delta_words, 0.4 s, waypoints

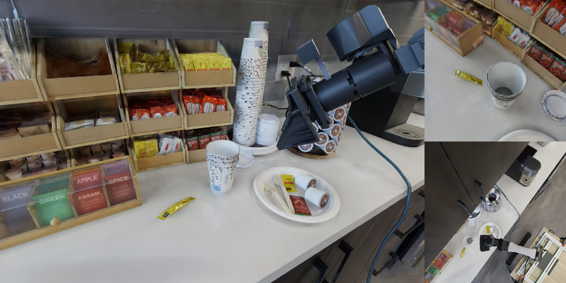R 158 192 388, -73 61 32, 39 -2 92, 74. Camera 405, 1 47 88, 100 -2 0

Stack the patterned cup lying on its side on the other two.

R right 7 up 12 near 9 tipnear 1 tipleft 2 open 1
